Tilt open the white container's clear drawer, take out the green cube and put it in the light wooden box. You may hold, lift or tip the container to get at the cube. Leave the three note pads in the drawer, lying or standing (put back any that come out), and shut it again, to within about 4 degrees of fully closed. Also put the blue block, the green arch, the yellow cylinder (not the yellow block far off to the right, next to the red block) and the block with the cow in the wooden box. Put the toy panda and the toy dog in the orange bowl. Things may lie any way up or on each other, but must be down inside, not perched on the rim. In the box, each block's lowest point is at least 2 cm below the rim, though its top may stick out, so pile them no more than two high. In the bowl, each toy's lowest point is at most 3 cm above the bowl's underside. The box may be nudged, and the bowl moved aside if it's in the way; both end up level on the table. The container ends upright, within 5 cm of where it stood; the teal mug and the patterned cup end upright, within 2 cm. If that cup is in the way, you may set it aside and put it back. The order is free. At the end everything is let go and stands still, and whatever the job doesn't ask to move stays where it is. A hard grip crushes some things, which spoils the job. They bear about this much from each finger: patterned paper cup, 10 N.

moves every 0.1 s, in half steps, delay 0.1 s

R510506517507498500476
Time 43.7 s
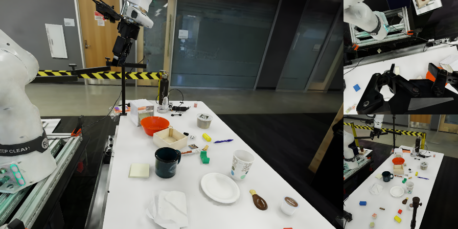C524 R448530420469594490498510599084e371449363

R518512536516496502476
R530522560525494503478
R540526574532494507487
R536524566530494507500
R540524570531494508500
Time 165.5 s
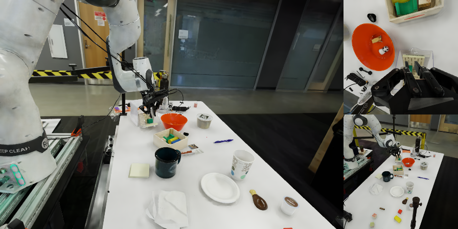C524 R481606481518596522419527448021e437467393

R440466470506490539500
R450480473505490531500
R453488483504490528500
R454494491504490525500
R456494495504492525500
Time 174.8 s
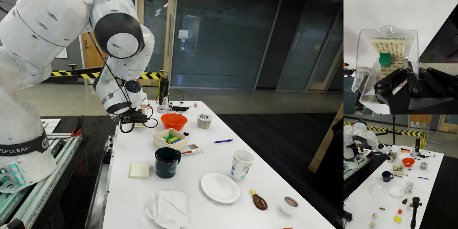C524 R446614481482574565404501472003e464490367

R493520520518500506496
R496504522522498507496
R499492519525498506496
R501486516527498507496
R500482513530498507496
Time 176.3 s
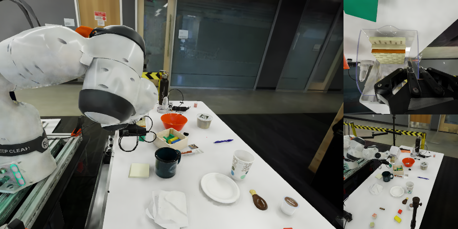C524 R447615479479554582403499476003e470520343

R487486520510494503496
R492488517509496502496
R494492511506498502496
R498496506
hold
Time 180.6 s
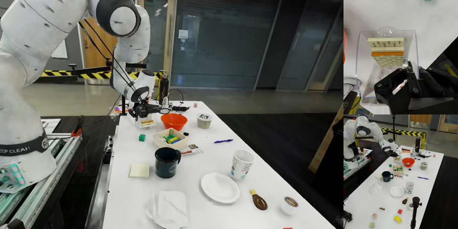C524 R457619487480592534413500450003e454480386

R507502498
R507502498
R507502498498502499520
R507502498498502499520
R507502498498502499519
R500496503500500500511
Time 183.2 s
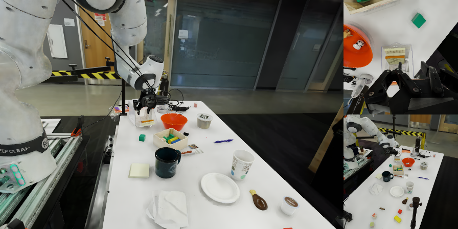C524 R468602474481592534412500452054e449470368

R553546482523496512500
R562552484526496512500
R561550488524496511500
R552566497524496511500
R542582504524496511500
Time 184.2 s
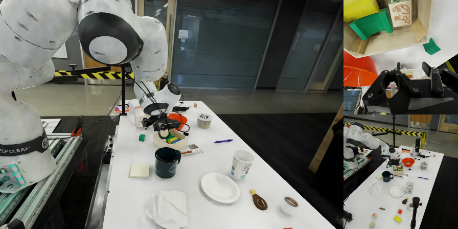C524 R480621466470583548413496451058e464492355

R494544548510498497500
R502530534506498495500
R506502529503500492500
R504482528500500490500
R497460535496500489500
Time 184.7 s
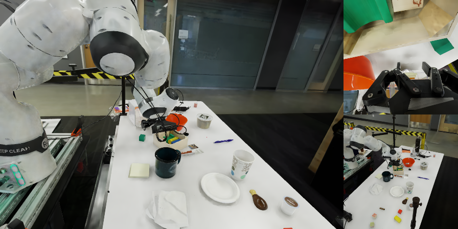C524 R477624472469581549413497451058e467497359

R490442540490500487500
R485432544486500485500
R477428545484500485500
R469434545481500486500
R468442543480500487500
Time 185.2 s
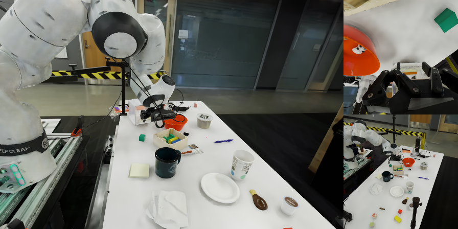C524 R474613483474586545413499451058e462487368

R470456540481500489500
R475468537484500488500
R485480534486502489500
R491488533487502490500
R499496522490502493500
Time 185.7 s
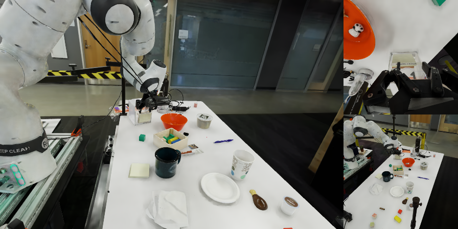C524 R467605491478591536413499450058e454478378

R506502512494502495500
R521496481495506496490
R533488455494508498490
R532492434487520498491
R522498419482530497500
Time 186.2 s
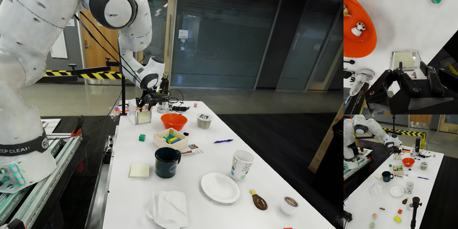C524 R469603489481592533412499453047e450474381

R508506416478538496500
R500510416476542495500
R501512418476544492500
R503510422477544491500
R503508425478544489500
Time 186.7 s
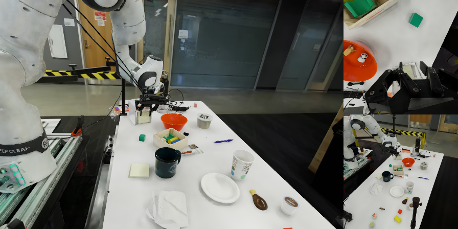C524 R470606476487596523404493475047e443468381

R502508427480544490500
R502508427480544490500
R503508432482542491500
R502506447486530492500
R503506455488524493500
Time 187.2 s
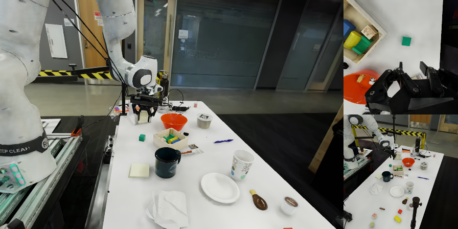C524 R470608462495599510400495505047e434462385

R503508460489520494500
R501510461489518494500
R501510466489516494500
R500508470491512496500
R497506473492510497500
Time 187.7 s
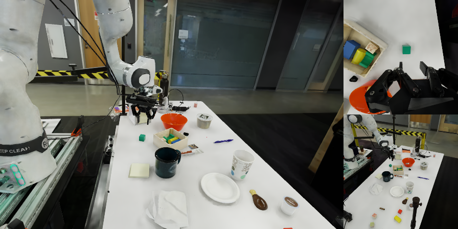C524 R471609457498600505402497519047e431460385

R499506474492508497500
R499506472492508497500
R499506474492506497500
R499506482494504498500
R500504487
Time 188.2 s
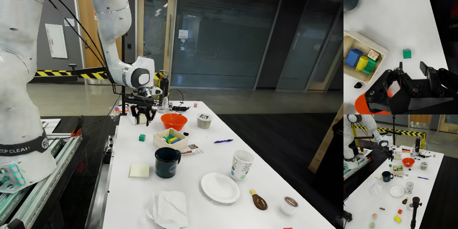C524 R471609454499600501403499525047e430459386

R500504490
R499504492
R499506492
R499504494
R498504496
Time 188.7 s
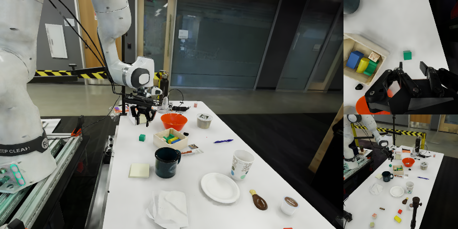C524 R470610453499600500403499525047e429459386

hold
hold
hold
hold
R502522501501494498500
R500546500501488498500
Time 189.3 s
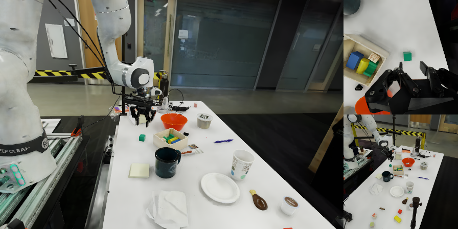C524 R470610452500600499403500524047e430460387

R498568503503486500500
R496586509503486502500
R498592513504492505500
R500590517504496505500
R505578521
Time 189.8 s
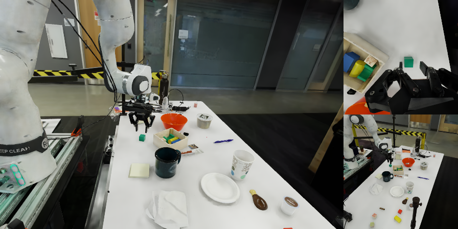C524 R469620450501600498401501516047e434464390

R506566522
R509548522
R507534520
R509524519
R507518518
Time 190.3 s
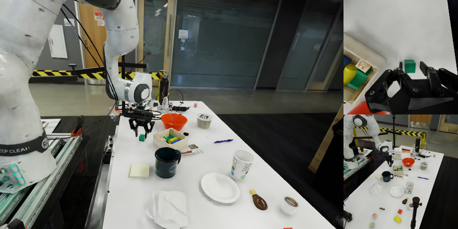C524 R470626450500600498401500516047e438468393

R505518516504500501460
R505518516504500501460
R503518512504500501460
R503514510502500501464
R501510506502500501471
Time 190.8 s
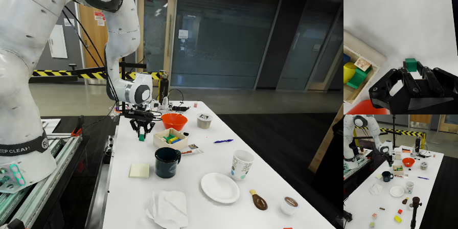C524 R470627452500600500401500516028e439469394

R499510504502500501471
R498510503502500501471
R499510502
R499510502
R499510502
R499510502
R499486502
R499464502
R497432500
R497400498
R497390488
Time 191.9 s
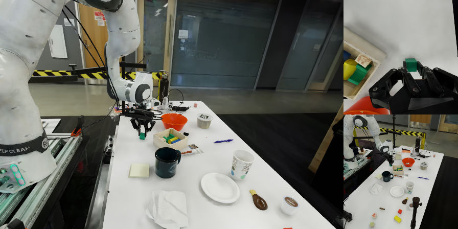C524 R471625454500600502401500517028e439468393

R493390480
R489420472494496501490
R483448470493496502490
R483472470493496502490
R483482472495496504490
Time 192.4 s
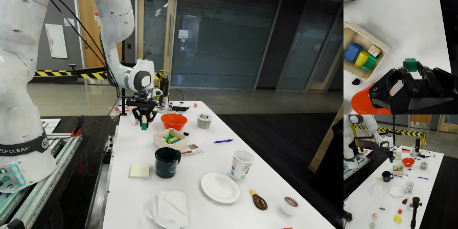C524 R472612456502600502402501517028e432461387

R483486475496498505490
R487484478
R490484480
R494484488
R496490492
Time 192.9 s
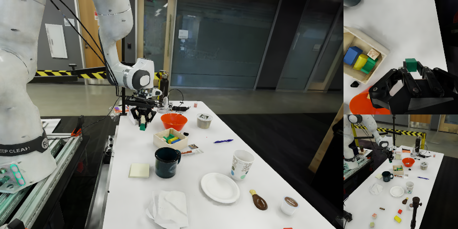C524 R471610453499600500401499517028e431460386

R497494498
hold
hold
R502504504
R502504504
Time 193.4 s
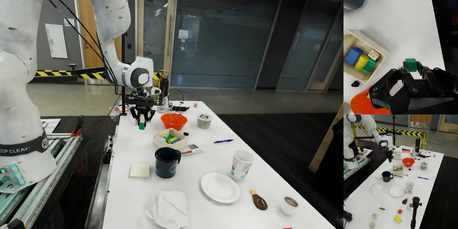C524 R470609452500600500401500516028e429459385

R502504504
R502504504
R502504504
R502504504
R502504504
R502504504
R502504504
R502504504
R502504504
R502502504
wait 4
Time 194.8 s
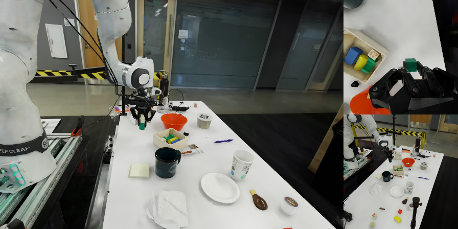C524 R470610453499600500401499516028e430459385

hold
R520488490498508499490
R539474481498518499490
R563470469498532499490
R578466458498540499490
R566470462498536499490
R567478460497538498490
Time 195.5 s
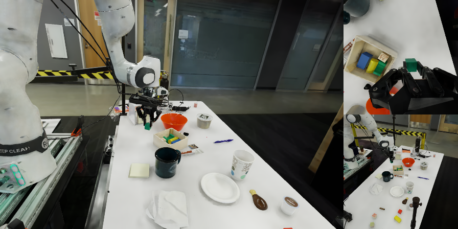C524 R479607449499600501405499530028e431459383

R567484460497542498490
R554488468496536499490
R559496467497538500490
R567502467499542502490
R559508471499536502490
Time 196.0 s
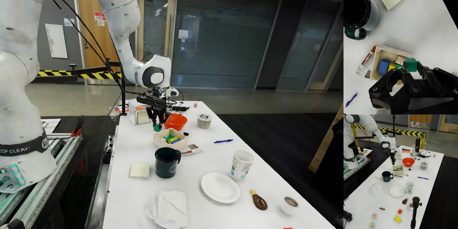C524 R492605442501600501414500550028e433460381

R564520470499538502490
R567530470499540502490
R557530477499536502490
R544552485499528502490
R530570493499522502490
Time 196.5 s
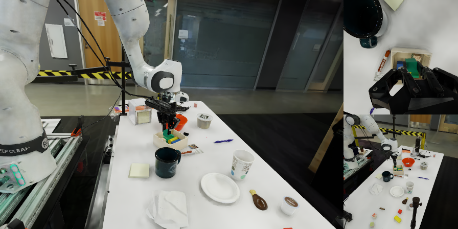C524 R505609435500600500428500569028e439464381

R519584501499514502490
R512592507498508499490
R510580510
R509564512
R510538510
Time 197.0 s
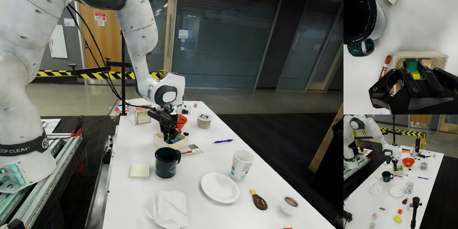C524 R506622434498600500431498573028e446471384

R510518507
R509504504499502494490
R509500502499502494490
R507500500499502494514
R506500502499502494513
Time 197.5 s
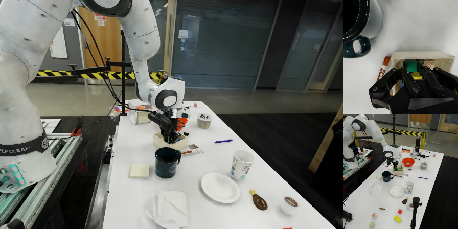C524 R506626435498600500432498573028e449474385

R503500502498500496513
R499502502500500497507
R499502502
hold
hold
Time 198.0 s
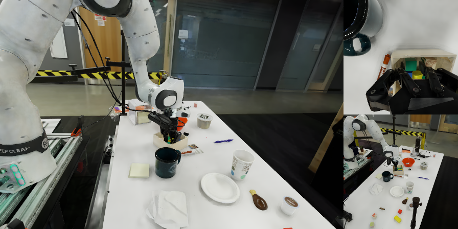C524 R507626436500600500432500573041e448474386

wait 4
R498474499
R498450499
R501410508500500500540
R501378516499500502540
R503364537498502503540
R506362556499504504532
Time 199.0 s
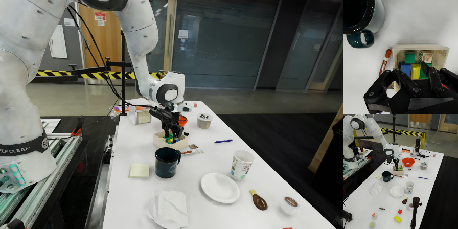C524 R510617438502600500432501573056e445471385

R510370574498504506524
R514382585500504507516
R515392591500506507508
R515398591500506507500
R511414576500506507500
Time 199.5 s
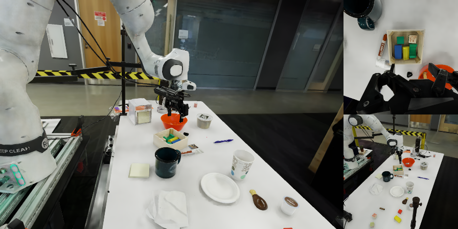C524 R514594454503600500433502574084e438465385

R508428563500504507500
R500454540501504508500
R495476524501502508500
R493490512501502508500
R491496508501502508500
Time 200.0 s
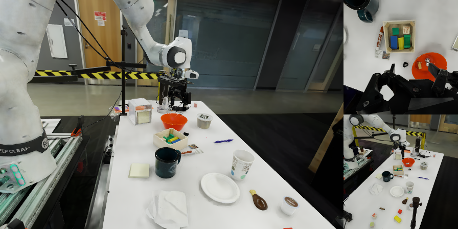C524 R516585460504600500434503575084e437465387

R488496509501502508500
R490496510501502508500
R493494510501500508500
R497496508
R499498504
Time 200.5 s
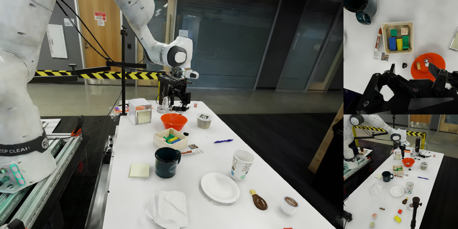C524 R515585461500600500436501576084e438465387

hold
hold
hold
hold
hold
